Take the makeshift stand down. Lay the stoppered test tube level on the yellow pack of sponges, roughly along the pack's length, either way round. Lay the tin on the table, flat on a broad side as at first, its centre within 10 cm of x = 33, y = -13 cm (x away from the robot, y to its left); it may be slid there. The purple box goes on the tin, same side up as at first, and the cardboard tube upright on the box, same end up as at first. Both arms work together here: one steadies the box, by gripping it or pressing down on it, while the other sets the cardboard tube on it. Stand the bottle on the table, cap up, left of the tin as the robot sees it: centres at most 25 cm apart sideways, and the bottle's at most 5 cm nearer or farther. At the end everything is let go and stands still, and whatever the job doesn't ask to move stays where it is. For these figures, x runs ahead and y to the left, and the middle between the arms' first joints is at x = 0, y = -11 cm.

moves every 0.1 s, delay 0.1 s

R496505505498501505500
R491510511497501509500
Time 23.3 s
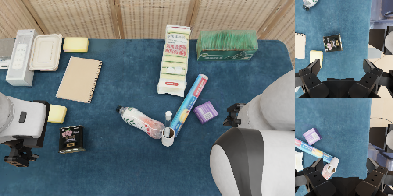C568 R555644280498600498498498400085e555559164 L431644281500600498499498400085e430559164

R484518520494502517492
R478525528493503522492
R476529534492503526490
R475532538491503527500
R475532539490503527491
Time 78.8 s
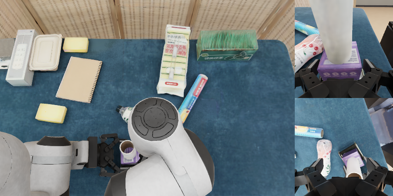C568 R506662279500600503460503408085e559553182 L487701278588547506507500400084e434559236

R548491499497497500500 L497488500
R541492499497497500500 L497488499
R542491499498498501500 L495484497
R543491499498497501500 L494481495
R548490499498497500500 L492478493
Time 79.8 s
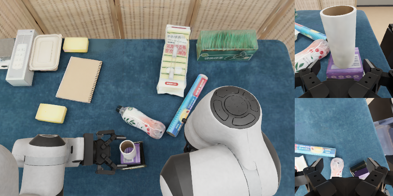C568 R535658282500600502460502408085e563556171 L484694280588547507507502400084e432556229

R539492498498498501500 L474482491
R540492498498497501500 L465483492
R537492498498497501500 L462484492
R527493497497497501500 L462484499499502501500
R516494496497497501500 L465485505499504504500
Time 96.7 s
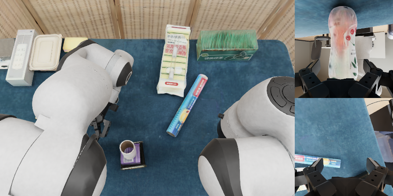C568 R552655283499600500462500408085e563557169 L444687290455527415588500453085e459588263

L518468532497500502500
L512482522497500502500
L507493514497500502500
L504501509496500502500
L502503506496500502500
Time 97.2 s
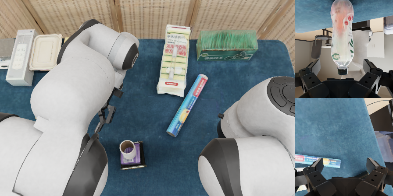C568 R552655283499600500462500408085e563557169 L449677297455528415588500453085e459590263

L502502505496500502500
L502501505497500502500
L503501506
L502500506
L502499505
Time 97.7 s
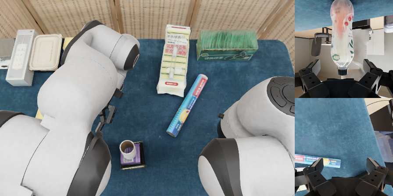C568 R552655283499600500462500408085e563557169 L449677298455524414588500453085e460592265

L501498503
hold
hold
hold
L499500498
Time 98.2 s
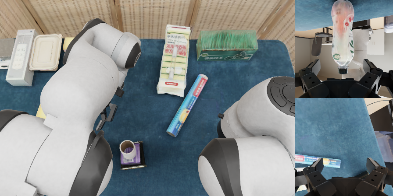C568 R552655283499600500462500408085e563557169 L449677299455524414588500453085e460594266

L500500498
L500500498
L500500498
L500500498
L500500498
L500500498
L500500498
L500500498
L500500498
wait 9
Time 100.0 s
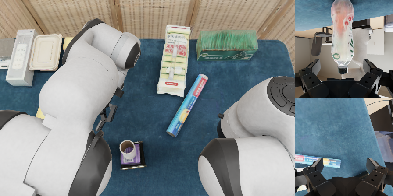C568 R552655283499600500462500408085e563557169 L449677299455524414588500453085e460593265

hold
hold
hold
hold
hold
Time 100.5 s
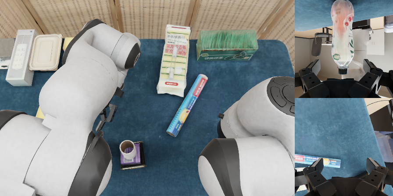C568 R552655283499600500462500408085e563557169 L449677299455524414588500453085e460593265

hold
hold
hold
hold
hold
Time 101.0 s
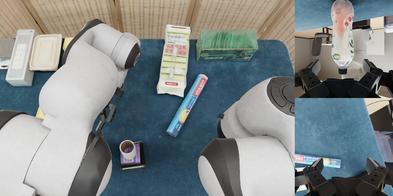C568 R552655283499600500462500408085e563557169 L449677299455524414588500453085e460593265

hold
hold
hold
hold
hold
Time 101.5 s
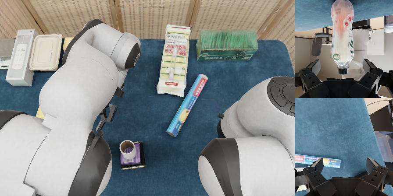C568 R552655283499600500462500408085e563557169 L449677299455524414588500453085e460593265

done
